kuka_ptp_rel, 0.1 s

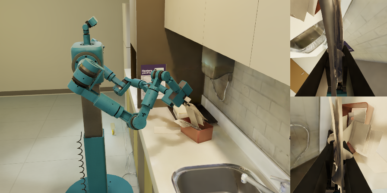R joints 144 -87 63 95 28 -97 -75, 617 -258 265, 59 35 -73, -68 -28 -68, 9. L joints 38 111 -28 -52 -22 18 -150, 614 -196 242, 54 -81 -21, 68 28 68, 9. Camera 125 -1769 884, 13 93 -34, 99 -14 0

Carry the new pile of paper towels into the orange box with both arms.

R: PTP_REL {A1 0.05, A2 -0.02, A3 -0.39, A4 -0.78, A5 -0.03, A6 0.11, A7 -0.17}
R: GRIP(0.0)
L: PTP_REL {A1 0.19, A2 0.25, A3 -0.38, A4 0.83, A5 -1.29, A6 -0.56, A7 1.25}
L: GRIP(0.0)
